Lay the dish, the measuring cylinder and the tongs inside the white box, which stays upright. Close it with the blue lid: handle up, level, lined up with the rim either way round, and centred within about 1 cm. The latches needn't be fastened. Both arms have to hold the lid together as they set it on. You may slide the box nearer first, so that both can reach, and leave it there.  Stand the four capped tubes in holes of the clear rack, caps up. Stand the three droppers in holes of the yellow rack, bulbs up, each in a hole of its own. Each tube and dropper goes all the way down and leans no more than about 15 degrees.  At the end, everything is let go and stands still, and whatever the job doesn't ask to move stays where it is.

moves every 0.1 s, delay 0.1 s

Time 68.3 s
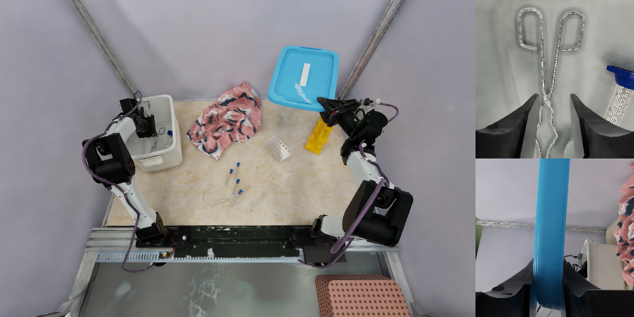C561 R570630381458493590499600507017 L389698396493582556599501511031

R438507496499491500490 L503463498500497497500
R422510494499490499490 L513445492505491494500
R419512492499490499490 L522432486510485492500
R422512492499492499490 L531420471516483481500
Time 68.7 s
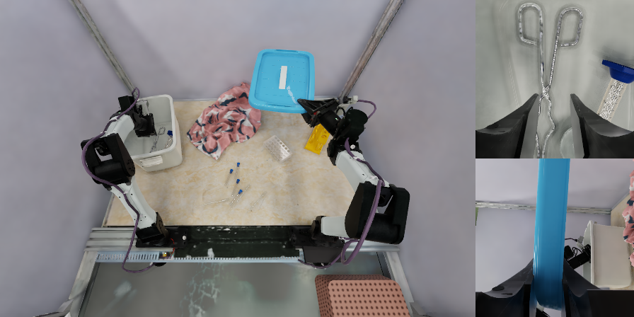C561 R549631380446493584497600507017 L390693394494583556599498514031

R425512493498494499490 L535418459520484471500
R425513495498495499490 L526423451523484461500
R424516498497495498490 L514427450526484454500
R423516501498496498490 L500430452530483452500
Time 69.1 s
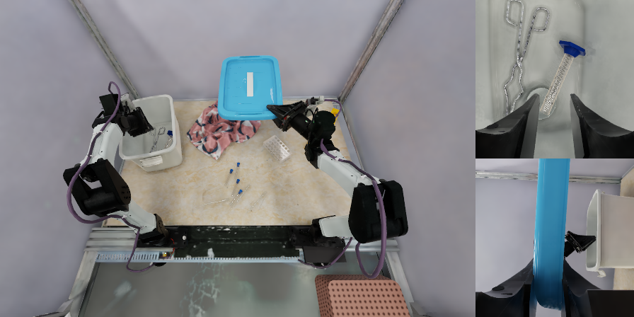C561 R522634374434494575497600505017 L397668381501570571592472527031

R423509503500497499490 L499430455534485452500
R423502502502497500490 L504438454537489453500
R423498501504498501490 L505442452538491454500
R423496500505498502490 L504459446535492457500
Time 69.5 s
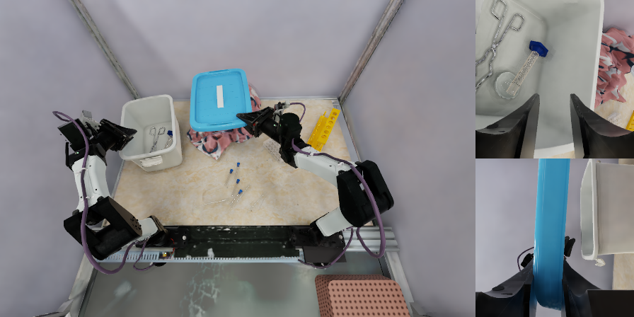C561 R495641372426500568499600499017 L392653363505543590563428530031

R422494499505498503490 L503470442532493460500
R421493498506498503490 L503486443527493465500
R421492498506498504490 L503497446522494469500
R420493497506498505490 L505502457516496476500
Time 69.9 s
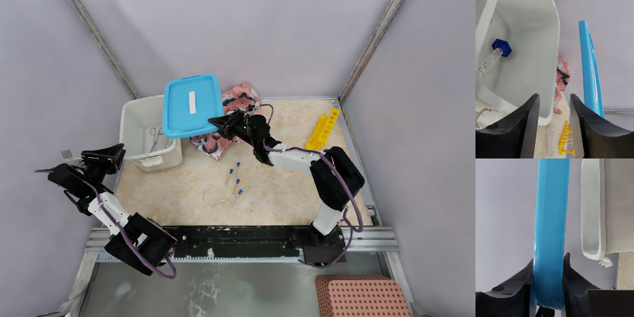C561 R469644370421500562500600499017 L389650344498513599525404513031

R420494496505499505490 L506504465511499481500
R422497494505499505490 L508499477508501487500
R424498492504499505490 L508497484506502491500
R436503492503500504490 L507495492504503495500
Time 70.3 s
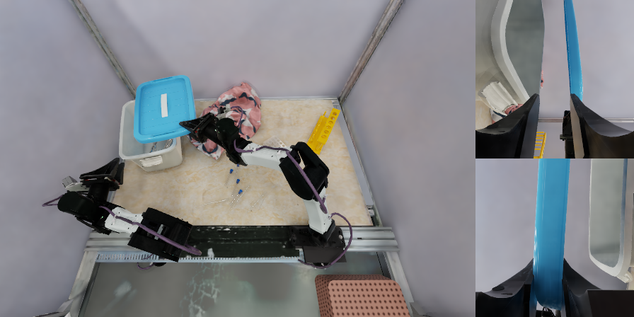C561 R442645367418496557496600502017 L389654333492503600504400503031

R446509493502501502490 L506495496502503498500
R461514495 L504497499
R469516497501503500490 L502499500
R479512498501503500490
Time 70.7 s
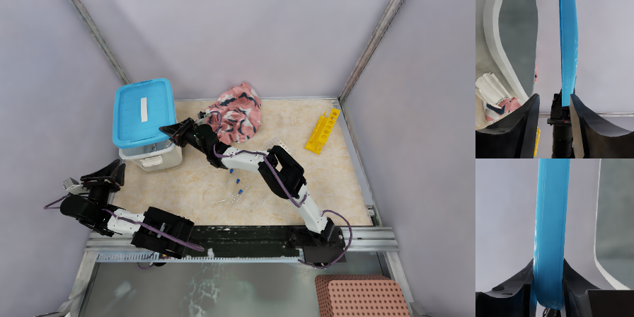C561 R425648364417493555493600503017 L390652332494500600502400500031

R485507499501503500490
R491501499
R494495499
R496493499
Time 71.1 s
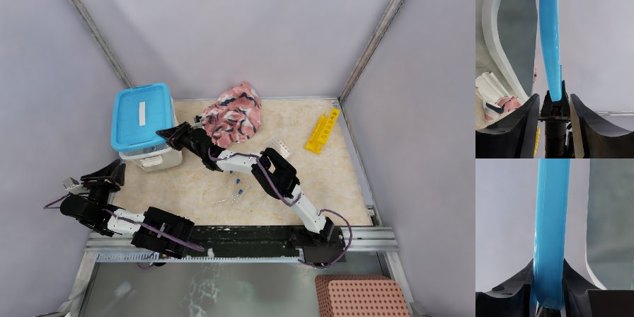C561 R421652364418494557494600503017 L391652332495500600502400500031

R496495498
R496496498
R496496497
R496497497
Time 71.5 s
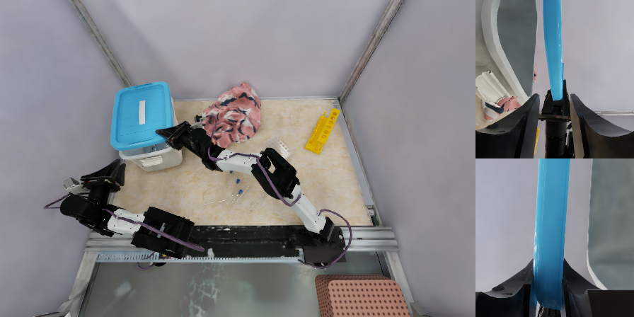C561 R421651364418493557494600503017 L391652332495500600502400500031

R497499498
hold
hold
R501501502
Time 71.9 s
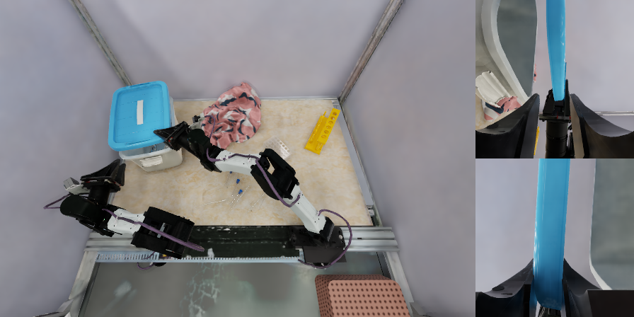C561 R420651363418492557494600504017 L391652332495500600502400500031

hold
R501498501
hold
R501498501
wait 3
L499500503501499500513
L497500507501498499513
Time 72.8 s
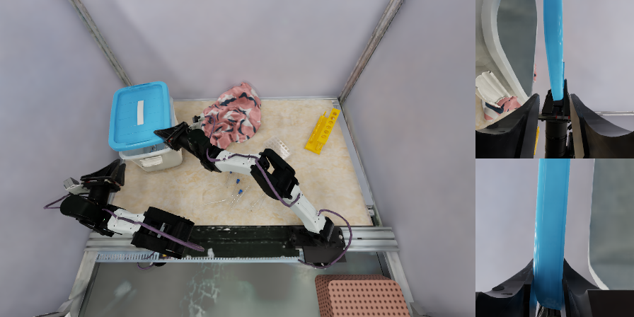C561 R420651363418493557494600504017 L391652332495500600502400500033

L496501515501498499509
L495502523500499498500
L495502528
L493498529
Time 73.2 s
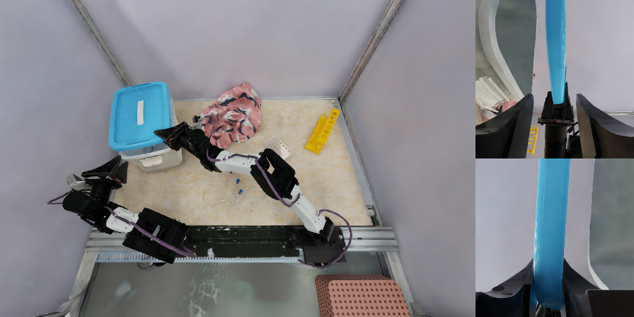C561 R420651363418493557494600504017 L391654336497501600499400501044

L491492527502496503500
L490488526503495506500
L489487522503495506500
L490488519503496506500
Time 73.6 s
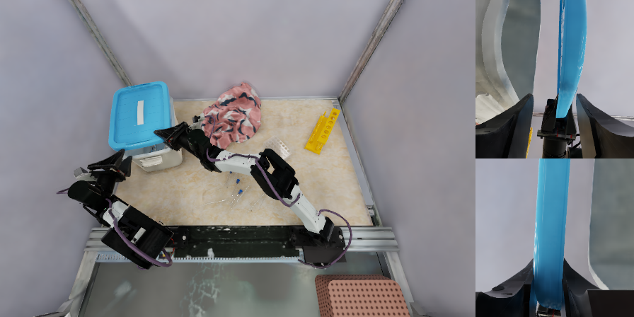C561 R420651363418493557494600504017 L391656344498503600494400503044

L491488513503496506500
L493488510503497506500
L495489507503497506500
L496489505503498506500
